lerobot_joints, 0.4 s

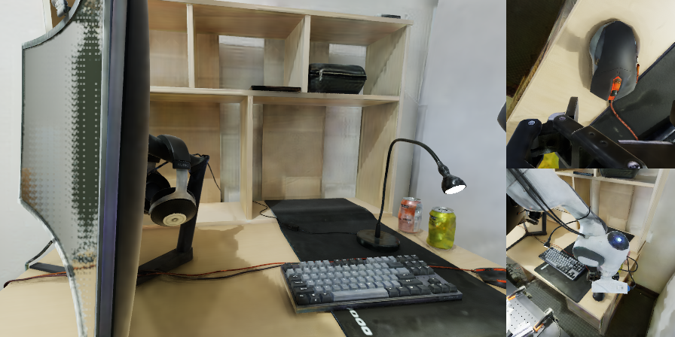R joints -15 16 -22 -133 39 142 -103, 436 -275 105, 17 21 -96, -57 82 8, 88. Camera 23 414 351, 97 -16 -15, -16 -99 1
{"j1.pos": -14.9, "j2.pos": 16.5, "j3.pos": -21.5, "j4.pos": -132.7, "j5.pos": 38.5, "j6.pos": 142.2, "j7.pos": -102.7, "grip.pos": 99}

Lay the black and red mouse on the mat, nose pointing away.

{"j1.pos": -14.1, "j2.pos": 18.5, "j3.pos": -21.0, "j4.pos": -134.2, "j5.pos": 39.8, "j6.pos": 146.6, "j7.pos": -100.8, "grip.pos": 100}
